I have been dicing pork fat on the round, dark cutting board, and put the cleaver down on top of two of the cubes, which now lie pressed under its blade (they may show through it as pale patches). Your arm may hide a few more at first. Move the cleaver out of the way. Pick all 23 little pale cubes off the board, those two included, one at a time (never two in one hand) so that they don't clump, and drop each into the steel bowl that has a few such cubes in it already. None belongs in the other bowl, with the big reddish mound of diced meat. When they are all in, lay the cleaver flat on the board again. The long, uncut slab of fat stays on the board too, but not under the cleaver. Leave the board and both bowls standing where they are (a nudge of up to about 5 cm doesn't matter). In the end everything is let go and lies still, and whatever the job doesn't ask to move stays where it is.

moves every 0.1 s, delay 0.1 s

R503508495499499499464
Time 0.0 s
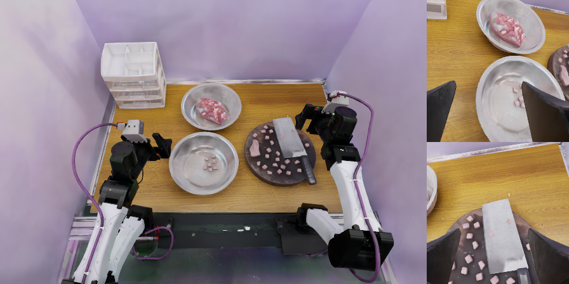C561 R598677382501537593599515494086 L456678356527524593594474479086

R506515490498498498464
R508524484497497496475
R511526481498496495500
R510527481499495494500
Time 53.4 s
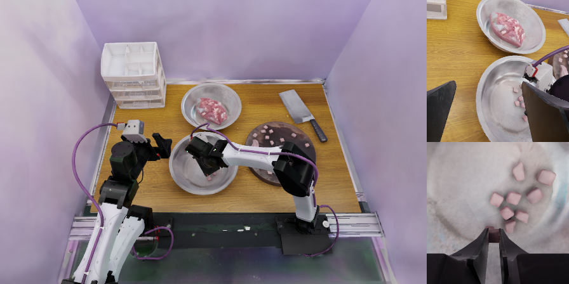C561 R500732351481592534586499551012 L456678356527524593594474479086

R490492504505503502490
R490491504505502502490
R491491504505502502490
R491491504505502502490
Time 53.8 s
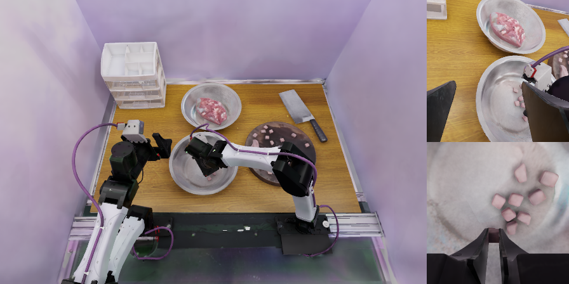C561 R499732351481592534586499551012 L456678356527524593594474479086

R492492503504502502490
R495495502503502501490
R498498502
hold
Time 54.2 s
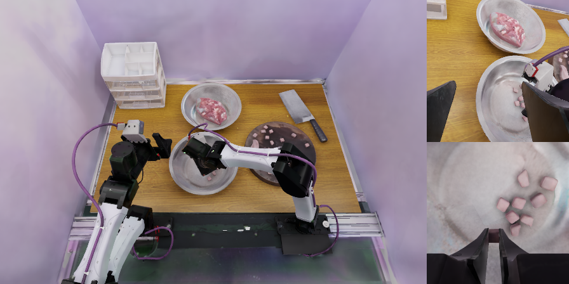C561 R497730352480590538587498550012 L456678356527524593594474479086

hold
hold
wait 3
R500500499499499500520
R500500499499500500520
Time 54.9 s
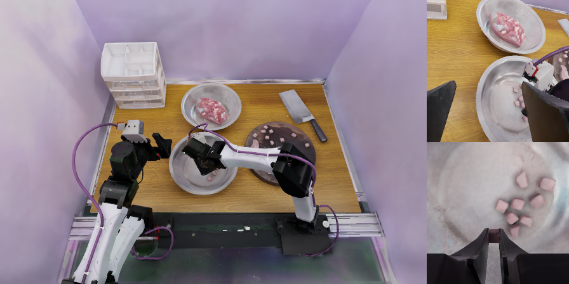C561 R497730352481590539587498549013 L456678356527524593594474479086

R500500499499500500518
hold
hold
R501501499
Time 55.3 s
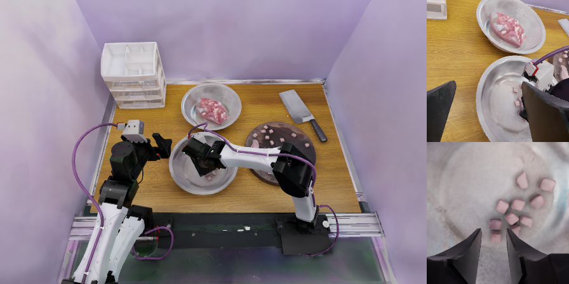C561 R497730352480590539587498549031 L456678356527524593594474479086

R501501499
R508491498499495500500
R516481498499490499500
R529471497499486499500
R541462496499483499500
R550463497500483499500
R552470496499482498500
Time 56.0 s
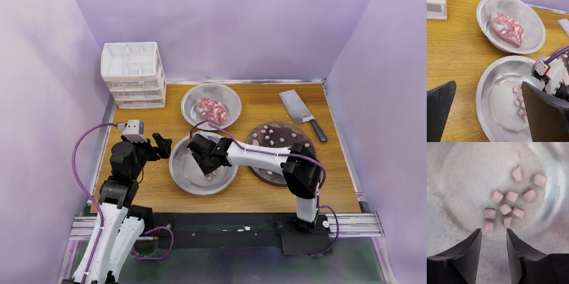C561 R501723352476590536582499558031 L456678356527524593594474479086

R552482492498480497500
R552490490497479496500
R553493489497479496500
R552493490498479497500
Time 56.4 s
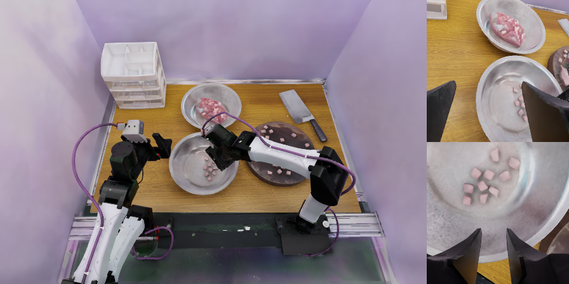C561 R514715352471590532573499569031 L456678356527524593594474479086

R552494490499479497500
R552497489498478497500
R551500488498478497500
R551504487497478497500
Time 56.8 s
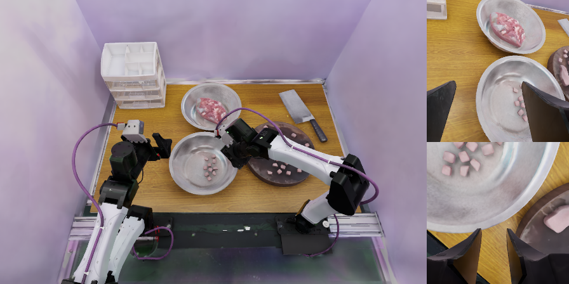C561 R528712353468590528562498578031 L456678356527524593594474479086

R550507486497477498500
R550510485497477498500
R548513485497477499500
R546516484497476499500
